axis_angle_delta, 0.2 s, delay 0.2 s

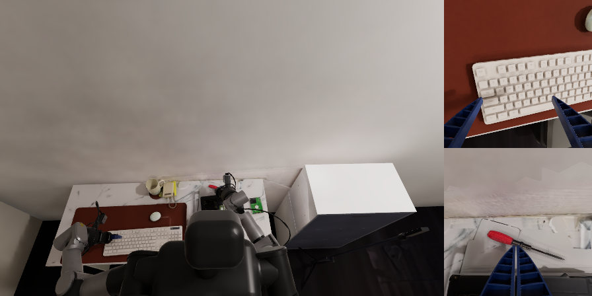R 511 -65 75, 64 21 -74, 8 -98 -21, 2. L 228 543 85, 17 -24 -96, -3 -97 24, 102. Camera -83 -38 1406, 56 -3 -83, -4 -100 1

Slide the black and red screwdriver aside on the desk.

right position: 0.0 0.1 0.0; rotation: 0.45 -0.21 0.87 0.1; gripper: 0.2
left position: -1.0 1.8 0.1; rotation: -0.27 0.91 0.33 3.3; gripper: 10.2
